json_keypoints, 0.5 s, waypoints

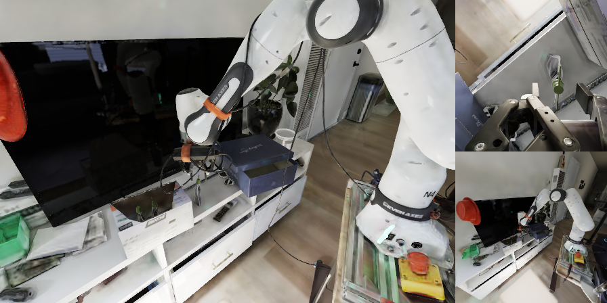R 617 74 138, -3 -1 -100, 84 54 -3, 51. Camera 198 597 682, 41 -74 -53, -86 -50 3
{"arm": {"points": [620.1, 75.7, 258.3, 586.8, 55.3, 139.4, 646.6, 93.3, 137.3]}}

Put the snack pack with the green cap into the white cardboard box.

{"arm": {"points": [622.6, 75.6, 234.0, 592.3, 57.4, 114.1, 651.5, 94.4, 113.8]}}
